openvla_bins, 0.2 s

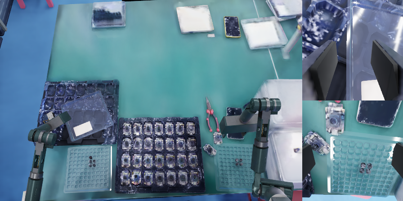R 366 149 1173, 1 48 88, 100 -7 2, 80. L -433 93 1276, 5 -14 99, 86 -50 -11, 33. Camera 1245, -2 -46 -89

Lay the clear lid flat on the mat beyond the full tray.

128 128 128 128 128 128 255 129 132 136 128 127 126 73
